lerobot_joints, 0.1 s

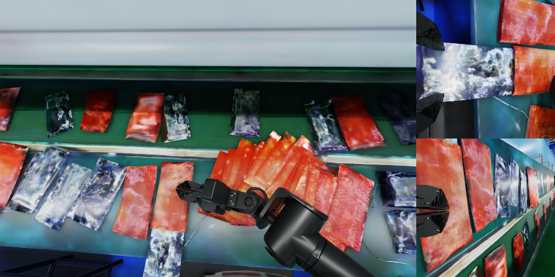R joints 3 -16 52 -98 9 16 27, 231 186 29, 18 85 -49, 98 -21 0, 0. L joints 86 22 -11 -128 13 4 21, -33 214 16, 48 -2 -88, -5 -100 0, 68. Camera 153 53 645, 38 8 -92, 6 -100 -6
{"right_j1.pos": 2.8, "right_j2.pos": -15.9, "right_j3.pos": 51.6, "right_j4.pos": -98.4, "right_j5.pos": 8.7, "right_j6.pos": 16.3, "right_j7.pos": 27.2, "right_grip.pos": 0, "left_j1.pos": 86.4, "left_j2.pos": 22.1, "left_j3.pos": -10.6, "left_j4.pos": -127.6, "left_j5.pos": 12.7, "left_j6.pos": 3.6, "left_j7.pos": 20.7, "left_grip.pos": 74}

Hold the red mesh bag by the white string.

{"right_j1.pos": 2.9, "right_j2.pos": -16.0, "right_j3.pos": 51.7, "right_j4.pos": -98.4, "right_j5.pos": 8.9, "right_j6.pos": 17.2, "right_j7.pos": 27.2, "right_grip.pos": 0, "left_j1.pos": 83.1, "left_j2.pos": 22.4, "left_j3.pos": -9.5, "left_j4.pos": -132.2, "left_j5.pos": 14.7, "left_j6.pos": 10.6, "left_j7.pos": 21.3, "left_grip.pos": 30}
